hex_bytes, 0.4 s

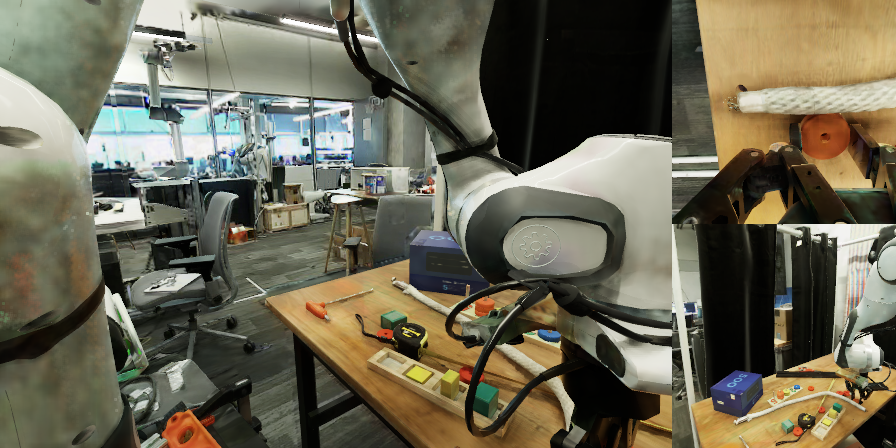R 247 339 272, 0 100 0, 85 0 53, 35. Camera 355, -1 21 98, 100 3 0

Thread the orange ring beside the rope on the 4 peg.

7FA8027FE800800800FF9
